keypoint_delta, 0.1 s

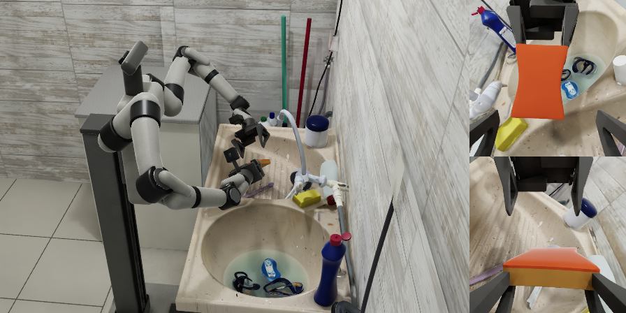R 60 1063 1486, 28 22 93, 81 -58 -11, 57. L 64 1059 1591, 8 29 -95, -81 57 11, 89. Camera 1204, 0 56 83, 100 0 0

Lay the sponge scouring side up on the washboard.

R500500500508494499491507501 L501500495509496499492508500
